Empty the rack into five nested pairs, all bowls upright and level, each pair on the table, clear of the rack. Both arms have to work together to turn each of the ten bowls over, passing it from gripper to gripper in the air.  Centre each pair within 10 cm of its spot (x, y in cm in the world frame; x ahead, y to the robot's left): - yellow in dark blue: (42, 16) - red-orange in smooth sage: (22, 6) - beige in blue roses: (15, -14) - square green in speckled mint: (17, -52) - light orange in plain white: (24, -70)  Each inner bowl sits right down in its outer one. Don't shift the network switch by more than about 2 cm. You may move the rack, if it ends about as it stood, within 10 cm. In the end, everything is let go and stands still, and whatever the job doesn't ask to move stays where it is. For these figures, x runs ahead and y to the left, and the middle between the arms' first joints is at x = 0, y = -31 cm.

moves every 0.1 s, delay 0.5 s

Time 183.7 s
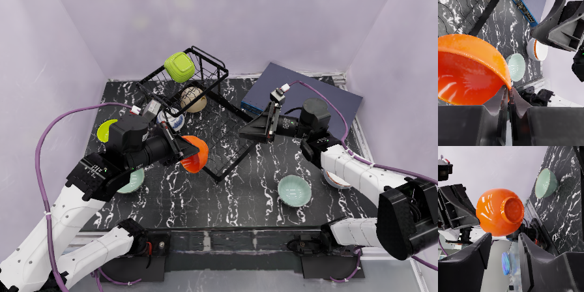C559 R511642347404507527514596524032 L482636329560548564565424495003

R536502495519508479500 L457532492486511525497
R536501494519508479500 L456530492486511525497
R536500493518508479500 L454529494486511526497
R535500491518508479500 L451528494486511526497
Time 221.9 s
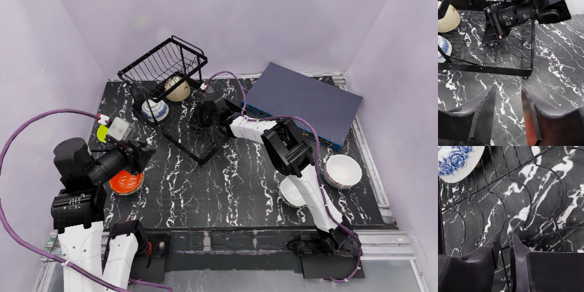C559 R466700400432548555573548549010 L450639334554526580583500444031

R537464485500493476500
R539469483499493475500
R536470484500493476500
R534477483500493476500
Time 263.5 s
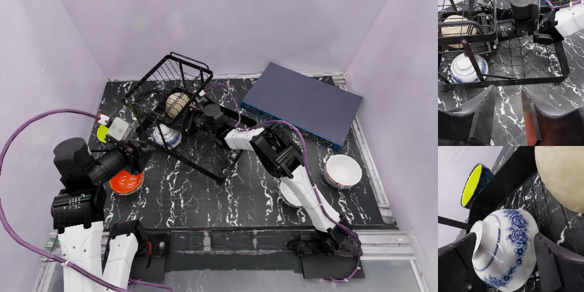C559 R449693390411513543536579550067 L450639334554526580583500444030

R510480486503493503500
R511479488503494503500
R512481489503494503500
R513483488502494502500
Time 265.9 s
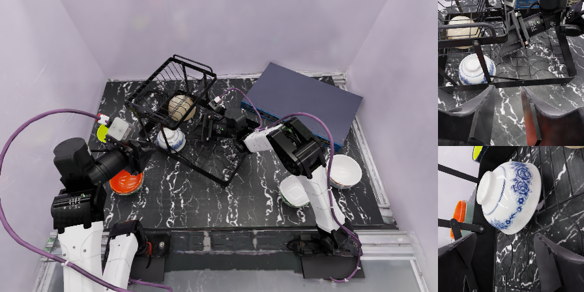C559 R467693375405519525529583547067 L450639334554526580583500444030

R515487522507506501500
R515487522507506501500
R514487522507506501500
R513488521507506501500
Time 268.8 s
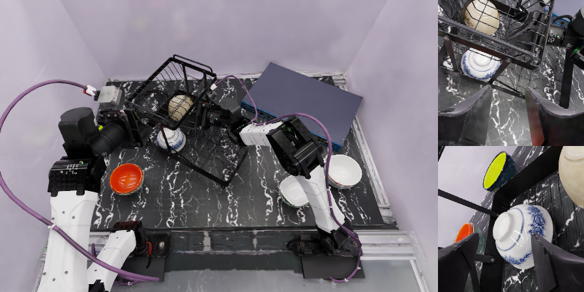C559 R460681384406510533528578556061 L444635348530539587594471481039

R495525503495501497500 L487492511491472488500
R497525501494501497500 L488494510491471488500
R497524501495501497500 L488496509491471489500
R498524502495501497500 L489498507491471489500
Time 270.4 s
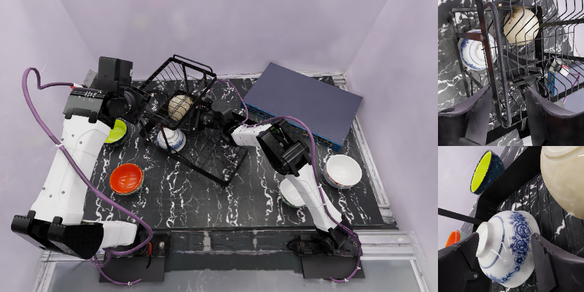C559 R454690387407513533530580552061 L440635363479571567550448570039

R501497500 L494506507502496502489
R501498500 L494505505501497503489
R500498500 L494502503501497503491
R500498500 L494501503501497503500
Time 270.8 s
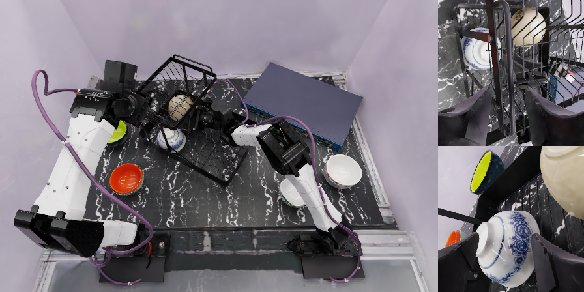C559 R454690387407513533530580552061 L440640364478573565546449573039

R500498499 L494502502501497503500
R500498500 L493502502500497503500
R500498500 L494502501500497502492
R500498500 L496502500500498502492
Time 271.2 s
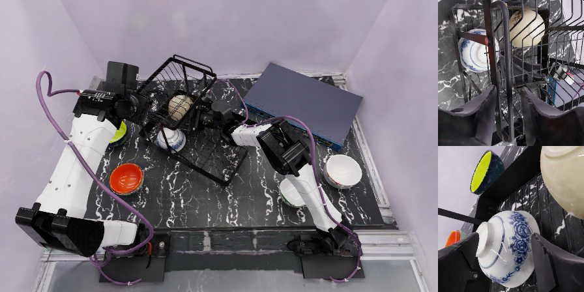C559 R454690387407513533530580552061 L440641365478572565546449573029

R500498499 L498501500500499501494
R500498500
hold
R500498500
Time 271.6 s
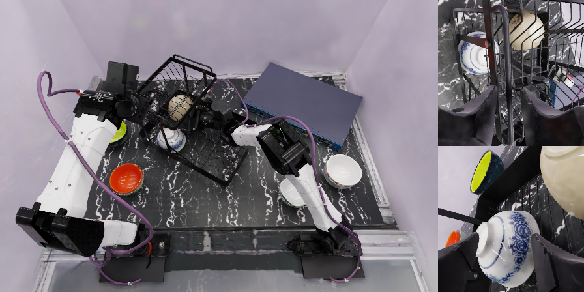C559 R454690387407513533530580552061 L439641366476572565545449573027

R500498499 L501499500500500499489
L501499500500500499489
L501499500500500499493
hold
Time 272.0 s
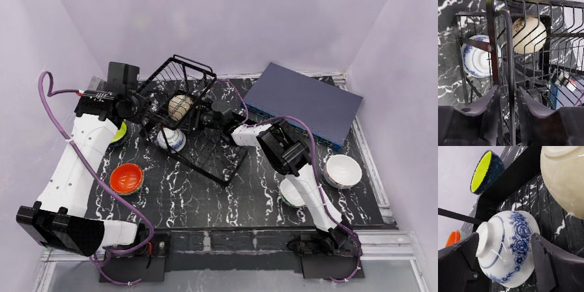C559 R454690387407513533530580552061 L438642366474572565545450574020

hold
hold
L501500499500500500490
L501500499500500500490
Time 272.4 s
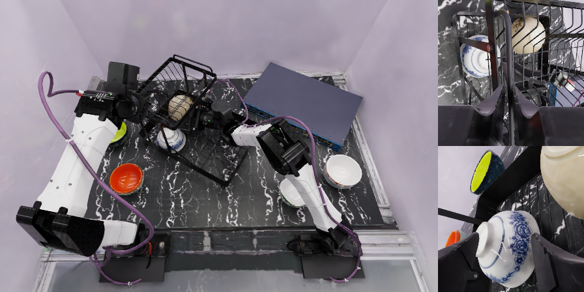C559 R454690387407513533530580552061 L438642366474571565545449574010

L500501498499501501495
L499501498499501501495
L499500498499501501495
L499501498
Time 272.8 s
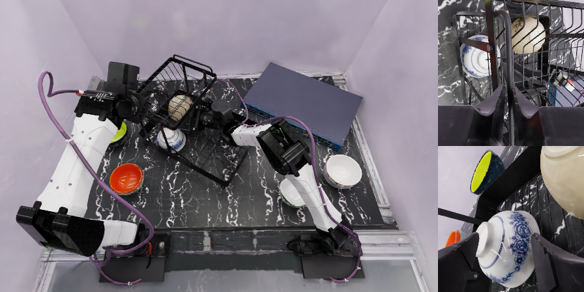C559 R454690387407513533530580552061 L438642366474571565544449573008

L500500498
R500498500 L500504498
R500498500 L500507498
L500507498
L499510498
L500513498
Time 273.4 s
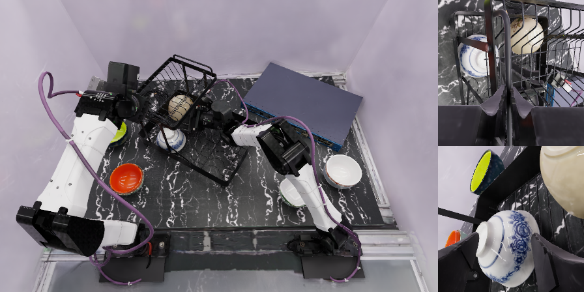C559 R454690387407513533530580552061 L438642366474571565543448574006

L500514498
L500514498498501501495
L499514498497501502495
L499514498496501502495
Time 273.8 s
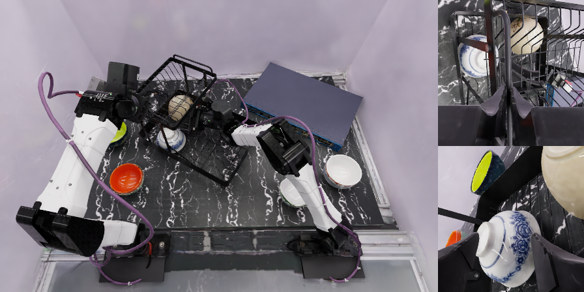C559 R454689387407513533530580552061 L438642366474571566543448573006

L500514498496501502495
L499514498496501502495
L499514498496501502495
L499514498495501502495
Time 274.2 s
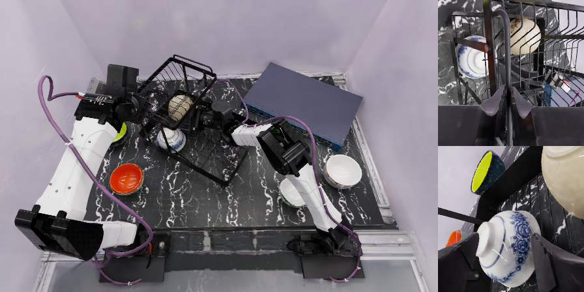C559 R454689387407513533530580552061 L438641366475569567543446572006

L499514498495501502495
R495499503501500501500 L499516498495501502495
R490498506501500502500 L499518498495501502495
R484498507 L500520498495501502495
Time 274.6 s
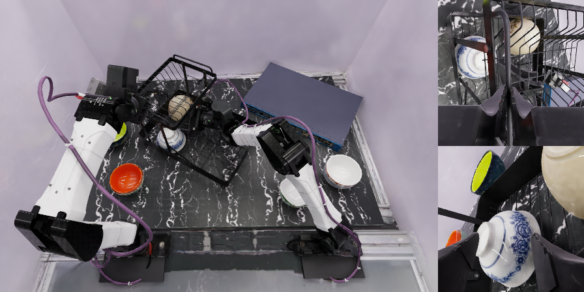C559 R454689387407513533530580552061 L438641366475569568543445572006

R478499509 L500522498495501502495
R476510507 L500524498494501502495
R476526505496500498500 L499526498494501502495
R477527500496499497500 L500526496492502502495
R477526495496498496500 L501526494491503502494
R479526489495498496500 L502526492490503502494
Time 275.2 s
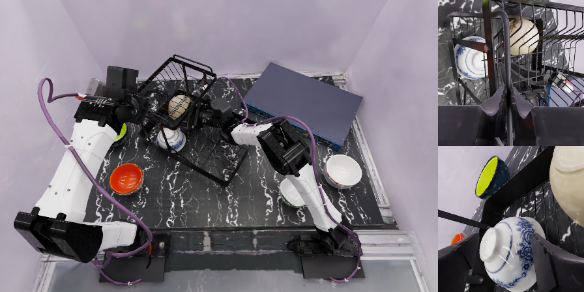C559 R453684388406509533527579555061 L438641366475568569543444571006

R480526485496497496500 L503526491489504502494
R480525481496496496500 L503526491489504502494
R480525478496495496500 L503526491489504502494
R479525477496495496500 L503526491489504502494
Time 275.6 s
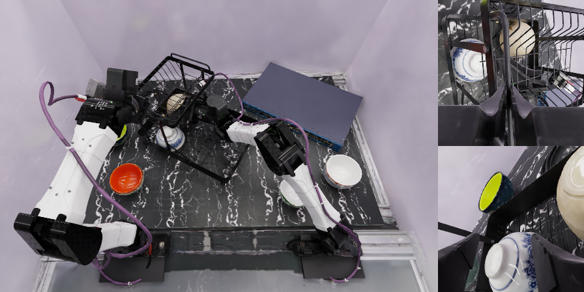C559 R449682393407506537527579555061 L437641368473565571541441570006

R478525475496495496500 L503526491489504502494
R477524473496495496500 L504526491489504502494
R477524473497494496500 L504526491489504501494
R478524473497494496500 L504526491489504501494
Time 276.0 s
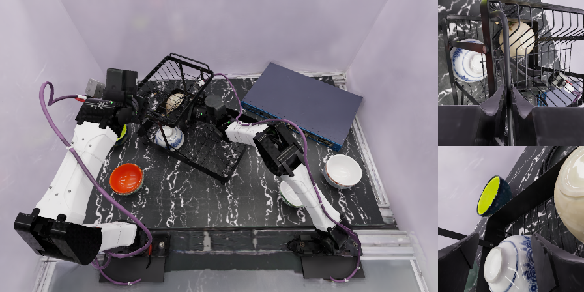C559 R448683394408506539528579554061 L437641368472565571541441570006

R479523473497493496500 L504526491489504501494
R480523474497493496500 L504526491489504501494
R480523474498493496500 L505526491489504501494
R480523474498493496500 L505526491489504501494
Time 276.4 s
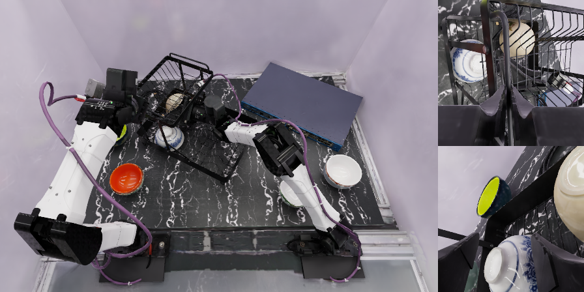C559 R447683393409506540529580553060 L437641368472565571541441570006

R480523474498493496500 L505526491489504501494
R480523474498493496500 L505526491489504501494
R480523474498493496500 L505526491489504501494
R486525480498492496500 L505526491489504501494
R491526485498491496500 L505526491489504501494
R494527489498491496500 L505526491489504501494
R497528491498490496500 L505526491489504501494
R498528494498491496500 L505526491489504501494
R500528496498492496500 L505526491489504501494
R500529499498493496500 L505526491489504501494
R502529499498494496500 L505526491489504501494
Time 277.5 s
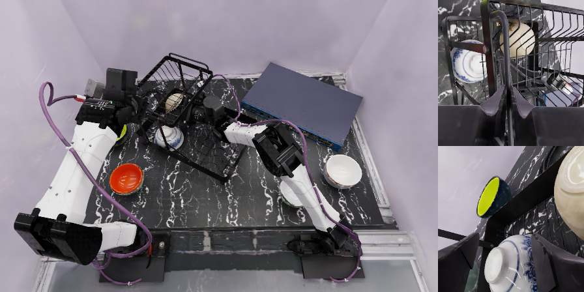C559 R447683393409507540529580553060 L436641368471565571541441570006

R501530497498495496500 L505526491489504501494
R500529496498496496500 L505526491489504501494
R499528496498497496500 L505526491489504501494
R498527497498497496500 L505526491489504501494
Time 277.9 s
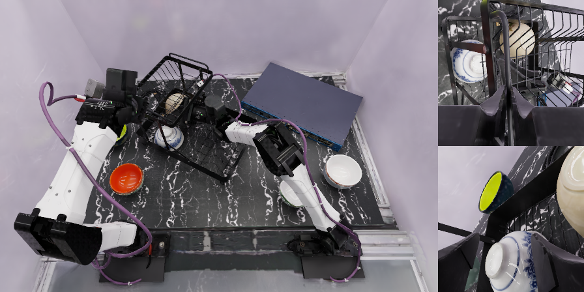C559 R447683392407507536526580554060 L436641368471565571541441570006

R497526497498497496500 L505526491489504501494
R497527497498497496500 L505526491489504501494
R498526497498497496500 L505526491489504501494
R498526498498497496500 L505526491489504501494
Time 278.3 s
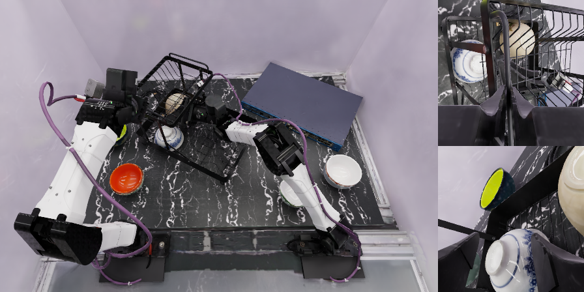C559 R448683392406506534525580555060 L436641368471565571541441570006

R498526498498497496500 L505526491489504501494
R498527498498497496500 L505526491489504501494
R498525498498497496500 L505526491489504501494
R499520499497498497500 L505526491489504501494
R500510500 L505526491489504501494
R500499502 L505526491489504501494
R499493503 L505526491489504501494
R499493502 L505526491489504501494
R500496501 L505526491489504501494
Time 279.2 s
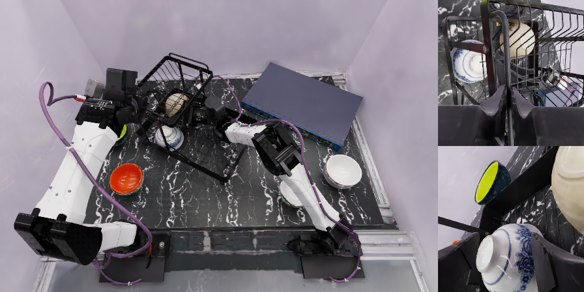C559 R447689391405509531526580555060 L436641368471565571541441570006

L505526491489504501494
L505526491489504501494
L505526491489504501494
R497499501 L505526491489504501494
